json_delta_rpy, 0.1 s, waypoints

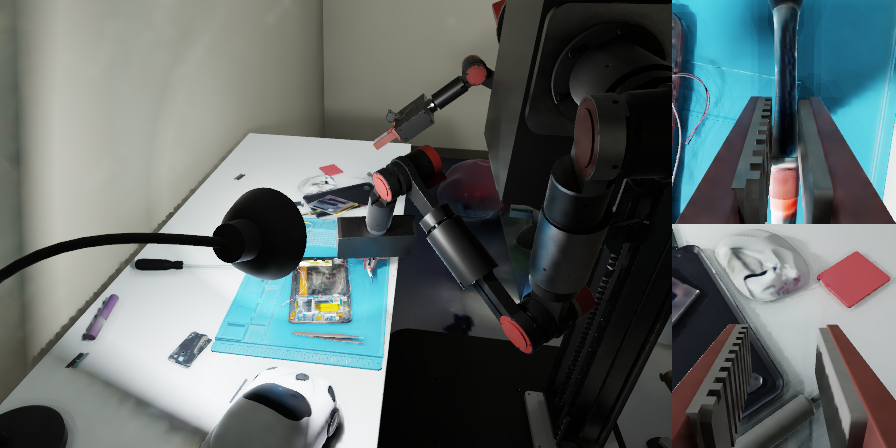R 308 -390 125, 77 3 -64, 3 -100 -1, 23. L 284 17 27, 11 -48 -87, -97 -23 0, 9. Camera 214 792 608, 15 -83 -53, -98 -18 0

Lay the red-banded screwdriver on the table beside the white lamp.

{"right": {"position": {"x": 0.0, "y": 0.1, "z": 0.0}, "rotation": {"roll": -0.1, "pitch": -0.2, "yaw": 0.0}, "grip": 0.32}, "left": {"position": {"x": 0.1, "y": 0.2, "z": 24.8}, "rotation": {"roll": -0.2, "pitch": -0.2, "yaw": 0.1}, "grip": 0.00}}
